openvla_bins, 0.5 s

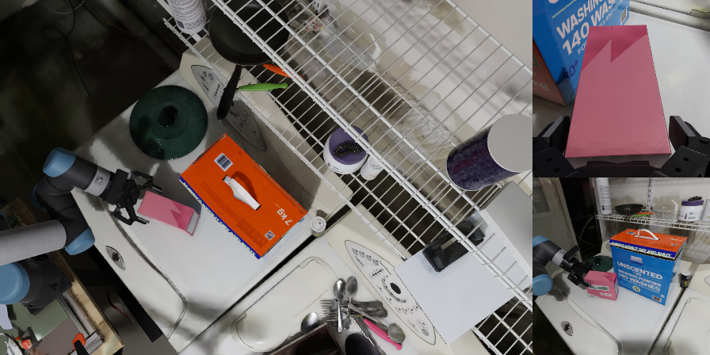R -319 82 1364, 72 43 55, -37 90 -21, 85. Camera 1448, 0 -23 -97

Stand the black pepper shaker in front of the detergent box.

128 123 76 134 121 134 254
